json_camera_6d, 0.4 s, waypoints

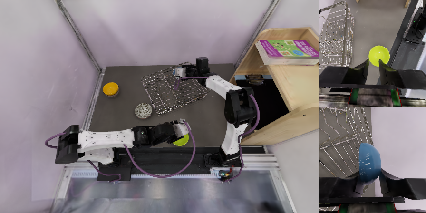R 164 -241 913, -59 -32 74, 2 -92 -38, 41. L 92 133 719, 74 -11 67, 38 88 -28, 31. Camera 854, -4 -49 -87
{"right": {"position": [0.164, -0.241, 0.913], "rotation": [-0.806, 0.215, -0.551, 0.017, -0.923, -0.385], "gripper": 0.041}, "left": {"position": [0.092, 0.133, 0.719], "rotation": [0.556, -0.460, -0.692, 0.382, 0.881, -0.278], "gripper": 0.031}}

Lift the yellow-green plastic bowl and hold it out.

{"right": {"position": [0.188, -0.265, 0.939], "rotation": [-0.840, 0.347, -0.417, -0.067, -0.830, -0.554], "gripper": 0.007}, "left": {"position": [0.111, 0.177, 0.728], "rotation": [0.679, -0.369, -0.635, 0.225, 0.927, -0.299], "gripper": 0.031}}
